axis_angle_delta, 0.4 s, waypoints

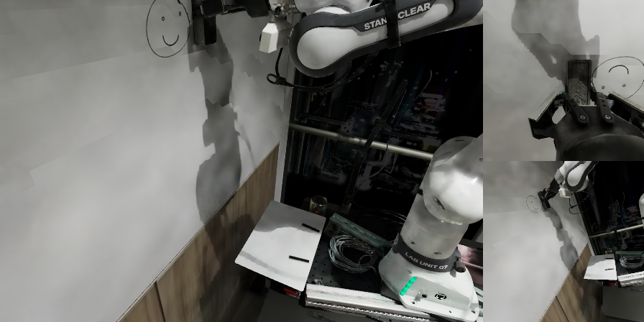R 580 30 672, 98 -2 -22, 2 100 0, 51. Camera 192 615 717, 38 -75 -54, -89 -45 0

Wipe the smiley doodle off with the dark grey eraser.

position: 0.5 4.2 -0.1; rotation: -0.52 -0.32 0.79 0.2; gripper: 1.1
